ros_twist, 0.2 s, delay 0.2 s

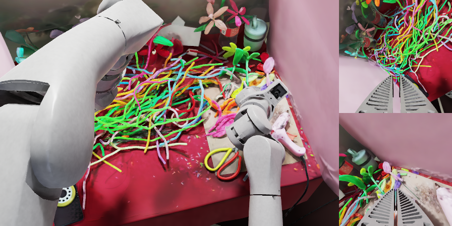R 676 -292 30, 66 -37 -65, -72 -56 -41, 4. L 585 190 227, 24 32 -92, -63 -67 -40, 16. Camera 43 75 1053, 51 -8 -86, -16 -99 0

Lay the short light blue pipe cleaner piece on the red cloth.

right_twist: {linear: {x: -0.005, y: 0.002, z: 0.090}, angular: {x: 0.00, y: 0.00, z: 0.00}}
right_gripper: {position: 0.000}
left_twist: {linear: {x: 0.000, y: 0.000, z: 0.000}, angular: {x: 0.00, y: 0.00, z: 0.00}}
left_gripper: {position: 0.016}
